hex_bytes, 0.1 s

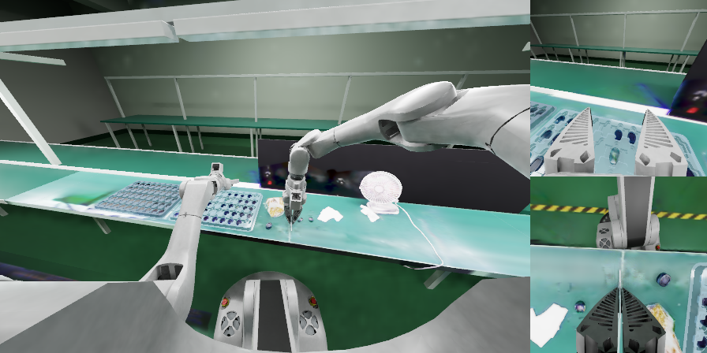R 123 542 522, 0 100 0, -99 0 14, 5. L -219 459 747, -1 46 89, 100 -1 2, 119. Base. Camera 570, 0 50 87, 100 0 0

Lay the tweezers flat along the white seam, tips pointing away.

7F681B81380180184CFFF800800800800800800024800800800
